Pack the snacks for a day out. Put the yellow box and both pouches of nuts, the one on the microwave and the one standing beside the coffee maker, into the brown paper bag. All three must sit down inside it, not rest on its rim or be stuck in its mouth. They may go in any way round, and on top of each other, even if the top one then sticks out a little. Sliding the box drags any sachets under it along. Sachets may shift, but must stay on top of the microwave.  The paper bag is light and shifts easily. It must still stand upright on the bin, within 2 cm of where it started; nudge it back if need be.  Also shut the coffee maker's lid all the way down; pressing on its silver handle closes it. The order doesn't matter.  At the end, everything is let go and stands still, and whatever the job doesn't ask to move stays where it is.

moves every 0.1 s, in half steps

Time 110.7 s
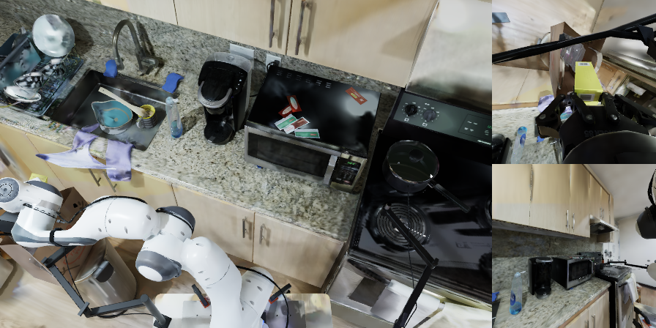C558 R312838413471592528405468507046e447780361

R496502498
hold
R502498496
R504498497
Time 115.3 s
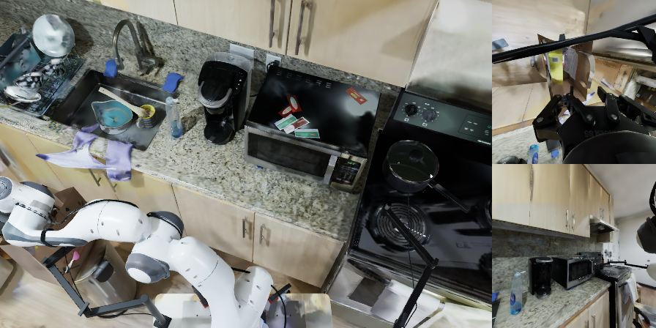C558 R303844414470593521412465531059e437792364

R502416547473516524500
R498428540475514521500
R499458518483508511500
R497482501488502505500
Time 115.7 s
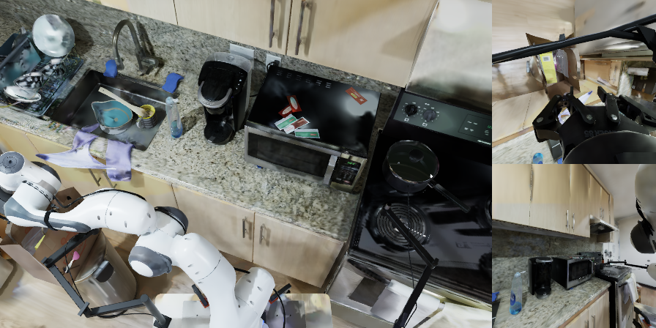C558 R303833422462591516418459541059e439792367

R495500488493500501500
R496510486494498499500
R500510488
R500508491
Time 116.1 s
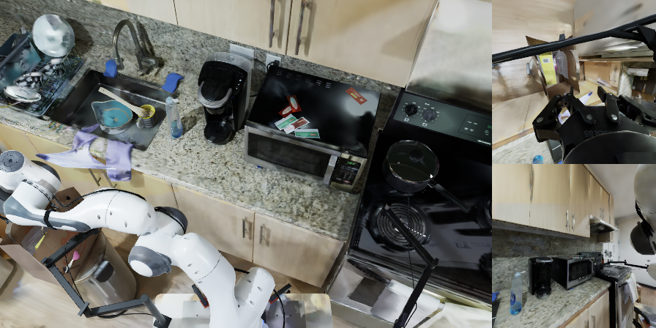C558 R303833421461591514419459542059e439793367

R499504493
R500502496
hold
hold
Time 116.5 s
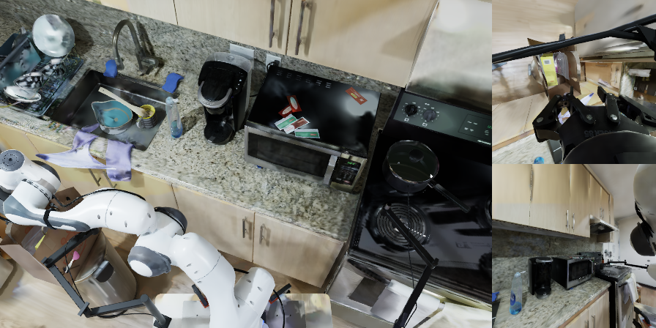C558 R303833421462591512419460542059e438794368

hold
hold
hold
hold
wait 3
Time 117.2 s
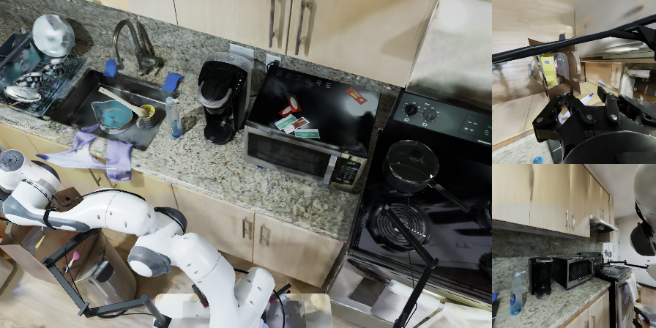C558 R303833420462592512418460542059e438794368

hold
hold
hold
hold
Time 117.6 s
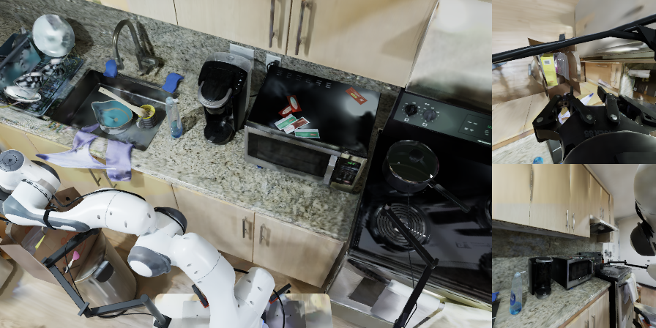C558 R303833420462592512418460541059e438794368

hold
hold
hold
hold
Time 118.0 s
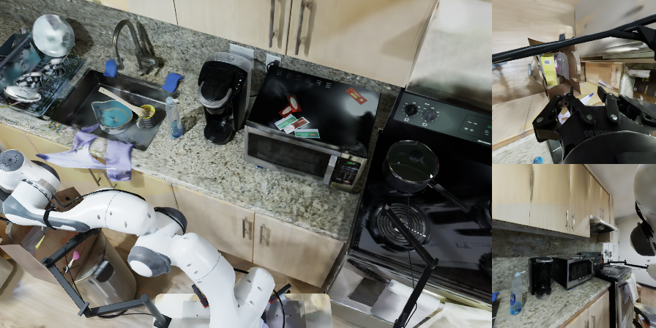C558 R303833420462592512418460542059e438794368

done
